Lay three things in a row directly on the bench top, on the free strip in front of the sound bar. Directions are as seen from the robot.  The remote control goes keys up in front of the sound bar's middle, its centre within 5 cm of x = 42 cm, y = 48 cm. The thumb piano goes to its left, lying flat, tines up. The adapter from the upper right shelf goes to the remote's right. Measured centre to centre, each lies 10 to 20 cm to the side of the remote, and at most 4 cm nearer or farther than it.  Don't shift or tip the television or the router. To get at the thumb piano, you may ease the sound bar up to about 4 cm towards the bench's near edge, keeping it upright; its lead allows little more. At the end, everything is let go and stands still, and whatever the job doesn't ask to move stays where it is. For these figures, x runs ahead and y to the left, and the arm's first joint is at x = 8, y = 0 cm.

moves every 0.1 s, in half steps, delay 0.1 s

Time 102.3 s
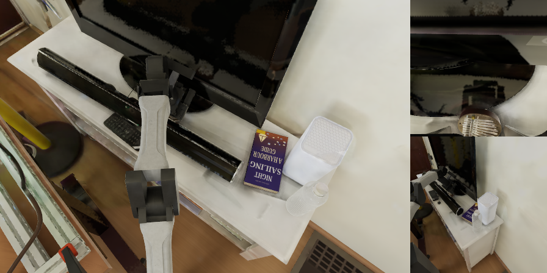C563 R475686372519582554588510454075

R499530496491498501500
R500546492487500500500
R503576478479500500500
R504594468473500500500
R503598463471500499500
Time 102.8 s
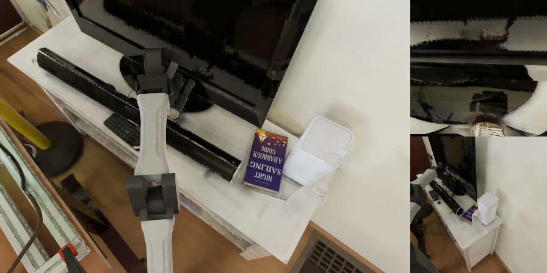C563 R474679376518578561588515456075

R504590468475500500500
R505584472479500500500
R504582474479500500500
R503570476481500500500
R503530490491500501500
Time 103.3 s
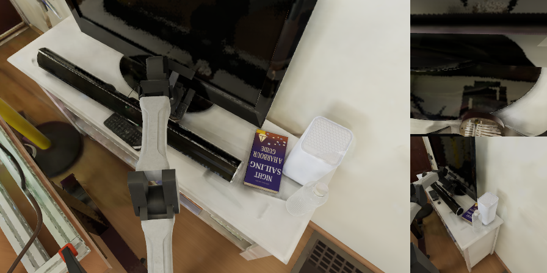C563 R474688373518582554589510455075

R503530490491502501500
R504538487489502501500
R505556478484502499500
R506568475482502498500
R505556477484502499500
